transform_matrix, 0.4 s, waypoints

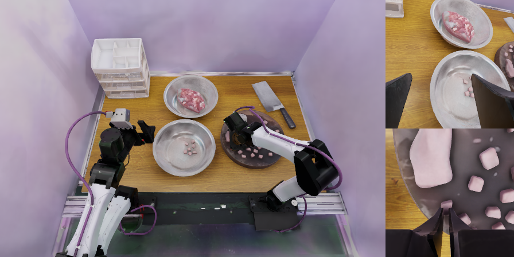R 249 -159 54, 39 -1 -92, 1 -100 2, 7. L 250 236 247, 93 -25 -25, -17 -94 30, 86. Camera -169 45 965, 50 -1 -87, -1 -100 0
right matrix: 0.919 0.011 0.395 0.249 0.017 -1.000 -0.011 -0.159 0.395 0.016 -0.919 0.054; gripper: 0.007
left matrix: 0.311 -0.171 0.935 0.250 0.239 -0.938 -0.251 0.236 0.920 0.301 -0.251 0.247; gripper: 0.086

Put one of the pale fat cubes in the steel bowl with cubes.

right matrix: 0.910 0.060 0.411 0.254 0.057 -0.998 0.018 -0.152 0.411 0.007 -0.912 0.073; gripper: 0.000
left matrix: 0.310 -0.172 0.935 0.250 0.238 -0.938 -0.251 0.236 0.920 0.301 -0.250 0.247
